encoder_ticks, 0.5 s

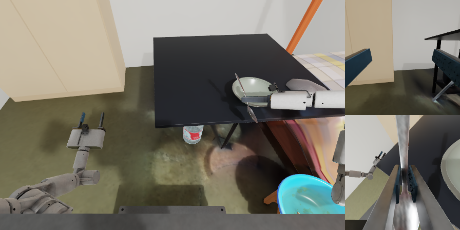R joints -66 67 113 -97 79 100 -24, 528 -284 848, 45 79 -42, 65 -61 -45, 12. L joints -111 -93 114 -12 -26 -71 9, 645 425 624, 97 0 23, 0 -100 0, 94. Torso joints 18. Base. Camera 62 -1 1282, 66 0 -75, 0 -100 0
1296,2812,3329,948,2942,3181,1779,12,783,989,3345,1907,1757,1237,2146,94,18,0,0,2048

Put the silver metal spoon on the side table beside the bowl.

1546,2913,3062,1207,2681,3126,1844,0,783,989,3345,1907,1757,1238,2146,94,18,0,0,2047
